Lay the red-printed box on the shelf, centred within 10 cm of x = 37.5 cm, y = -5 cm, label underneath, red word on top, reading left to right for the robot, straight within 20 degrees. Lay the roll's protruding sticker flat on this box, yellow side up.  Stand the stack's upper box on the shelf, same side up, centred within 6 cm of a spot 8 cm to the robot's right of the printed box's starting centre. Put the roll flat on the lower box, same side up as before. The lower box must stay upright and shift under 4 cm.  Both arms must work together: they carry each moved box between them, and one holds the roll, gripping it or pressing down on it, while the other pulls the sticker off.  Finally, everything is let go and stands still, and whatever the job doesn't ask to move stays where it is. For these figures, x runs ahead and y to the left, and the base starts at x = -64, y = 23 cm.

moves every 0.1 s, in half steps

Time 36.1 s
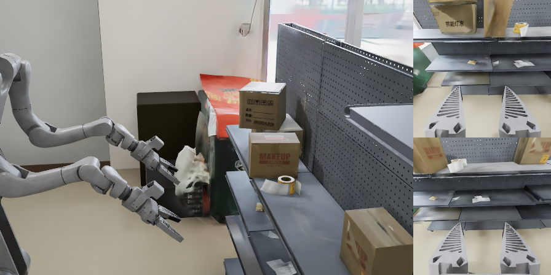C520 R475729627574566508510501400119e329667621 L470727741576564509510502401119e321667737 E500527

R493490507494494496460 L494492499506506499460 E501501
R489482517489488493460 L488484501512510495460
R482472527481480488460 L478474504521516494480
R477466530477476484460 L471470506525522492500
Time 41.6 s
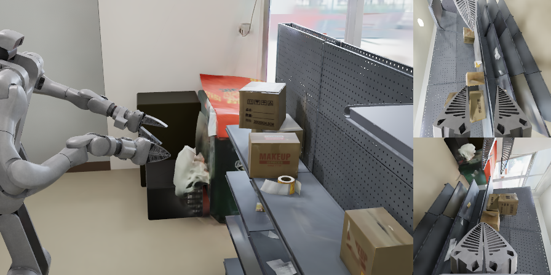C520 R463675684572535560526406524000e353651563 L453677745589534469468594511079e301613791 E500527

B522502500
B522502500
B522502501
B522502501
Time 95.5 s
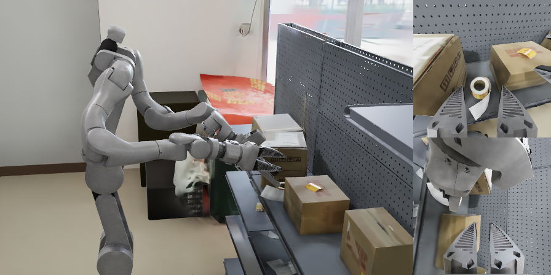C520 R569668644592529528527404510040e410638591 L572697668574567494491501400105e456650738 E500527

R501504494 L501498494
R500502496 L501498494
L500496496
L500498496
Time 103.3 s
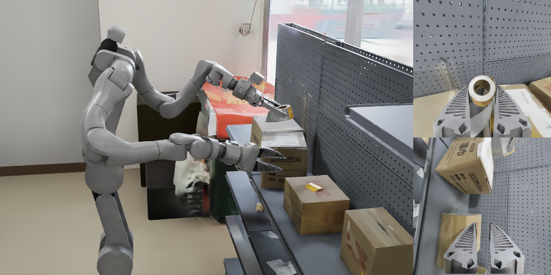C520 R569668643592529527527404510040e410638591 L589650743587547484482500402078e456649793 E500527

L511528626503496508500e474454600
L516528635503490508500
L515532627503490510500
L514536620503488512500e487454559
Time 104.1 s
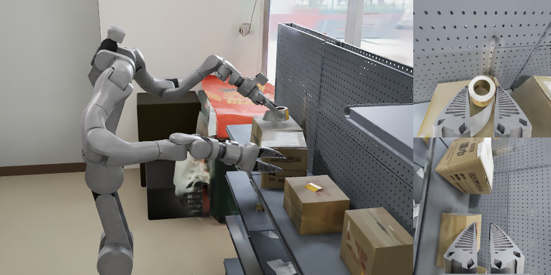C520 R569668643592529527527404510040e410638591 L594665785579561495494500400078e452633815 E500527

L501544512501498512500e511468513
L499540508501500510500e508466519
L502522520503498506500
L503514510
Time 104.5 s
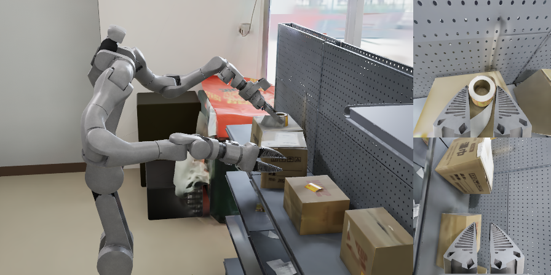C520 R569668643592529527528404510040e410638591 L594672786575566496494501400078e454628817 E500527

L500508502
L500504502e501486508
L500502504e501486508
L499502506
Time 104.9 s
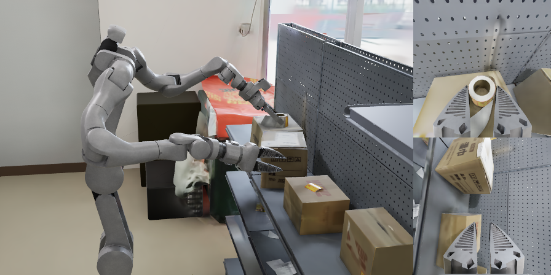C520 R569668643592529527528404510040e410638591 L594673786575566496494501400078e454627818 E500527

L500504504
hold
hold
L500502502500500502522
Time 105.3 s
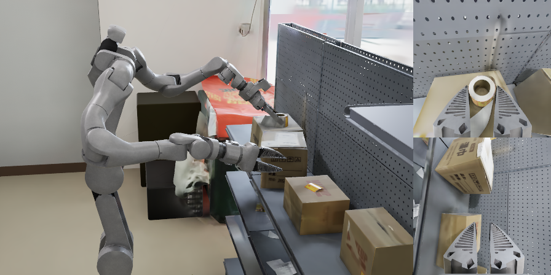C520 R569668643592529527527404510040e410638591 L594673786575566496494501400081e454627818 E500527

L500502502500500502522
L498500500500500500514
hold
hold
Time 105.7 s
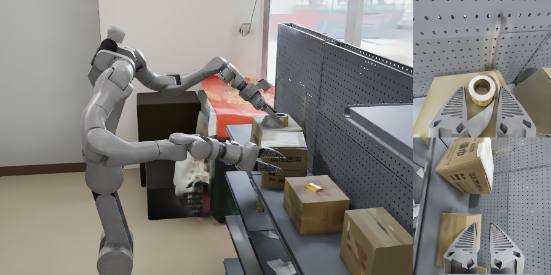C520 R569668643592529527527404510040e410638591 L593673786575566496494501400098e454627818 E500527

hold
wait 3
L496482500498500496500
L490466501499500492500
L486456500499500490500
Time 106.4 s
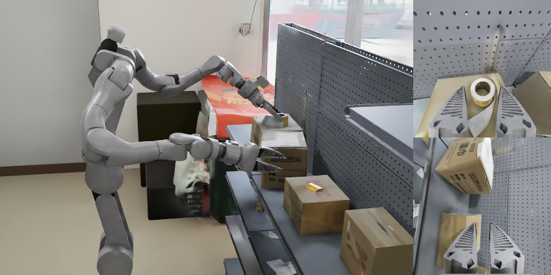C520 R569668643592529527527404510040e410638591 L593668786577563496494500400098e452627819 E500527

L482452498499500488500e467486526
L484444498500500484500e462480532
L487436509502500482500
L489452505501500488500
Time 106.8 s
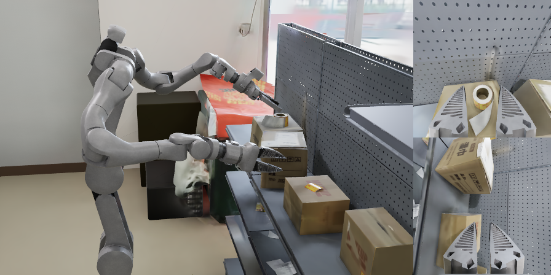C520 R569668643592529527528404510040e410638591 L590656787584554495495500400098e445625824 E500527

L492472499501500494500
L496488500
L498496500
hold
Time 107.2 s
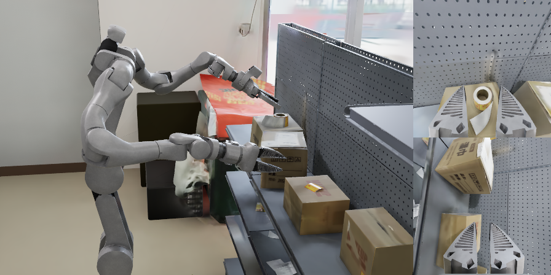C520 R569668643592529527528404510040e410638591 L589653787585553496495500400098e444625824 E500527

hold
hold
hold
hold
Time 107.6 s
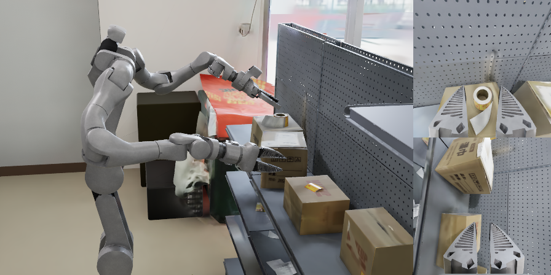C520 R569668643592529527528404510040e410638591 L589653787585553496495500400098e444625824 E500527

hold
hold
hold
hold
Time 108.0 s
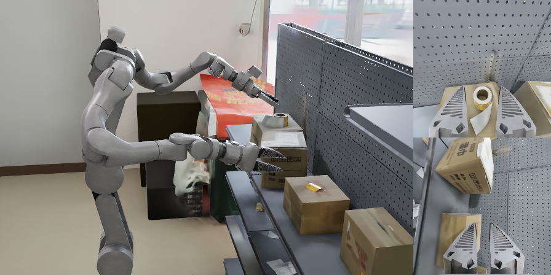C520 R569668643592529527528404510040e410638591 L589653787585553496495500400098e444625824 E500527

hold
hold
hold
hold
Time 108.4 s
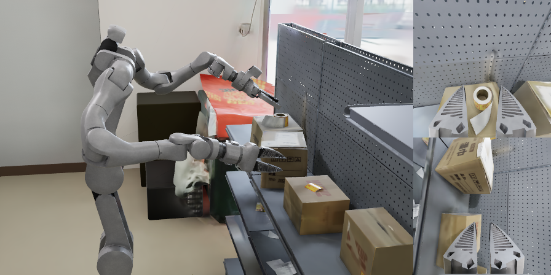C520 R569668643592529527528404510040e410638591 L589653787585553496495500400098e444625824 E500527

done
